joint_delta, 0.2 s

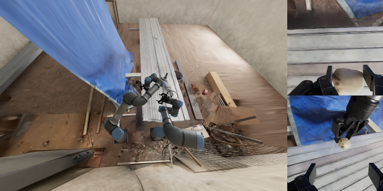R joints -103 -81 -141 -10 137 -67, 418 -261 607, 58 62 -53, 82 -47 34, 82. L joints -314 -33 32 91 90 46, 560 -126 498, 0 0 -100, 100 -1 0, 51. Camera -118 -8 1564, 51 -6 -86, -5 -100 4

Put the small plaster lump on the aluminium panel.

R500500500500500500501 L500500485515500500460
